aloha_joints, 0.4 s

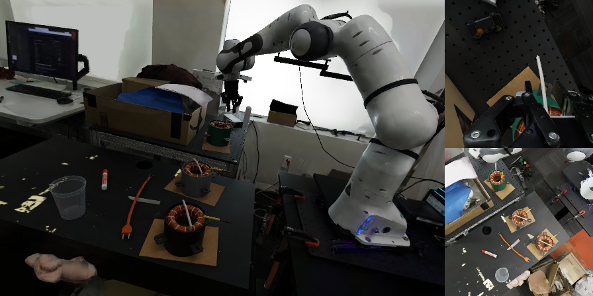R joints -37 47 -15 -72 0 117 -106, 470 -575 244, -17 -12 -98, -84 54 8, 35. Camera 406 577 572, 6 -90 -44, -98 -14 16
[-0.648, 0.819, -0.257, -1.263, 0.000, 2.036, -1.852, 0.40]

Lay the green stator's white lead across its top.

[-0.641, 0.766, -0.266, -1.341, -0.041, 2.077, -1.920, 0.39]
